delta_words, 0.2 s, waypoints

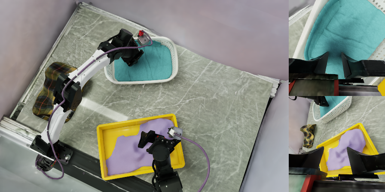R 38 1062 144, -9 50 86, 87 46 -17, 86. L -52 1182 555, 50 80 33, 57 -2 -82, 47. Camera 1241, 0 96 29, 100 0 0

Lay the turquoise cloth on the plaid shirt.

R right 0 L right 3 down 12 tipaway 1 tipleft 1 close 47
